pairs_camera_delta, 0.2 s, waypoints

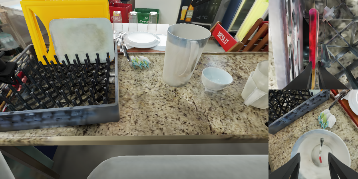R 208 -294 448, -63 41 66, 42 -53 73, 44. L -513 -29 560, -11 56 82, 99 -3 15, 9. Base. Camera 447, 1 -71 -71

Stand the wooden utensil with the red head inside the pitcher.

R: position x=+0 y=+0 z=+0 rotation rx=-0.1 ry=+0.0 rz=+0.1 grip=+1 | L: position x=+1 y=-1 z=-2 grip=-9 | base forward=+0 left=+0 turn_left=+0.0
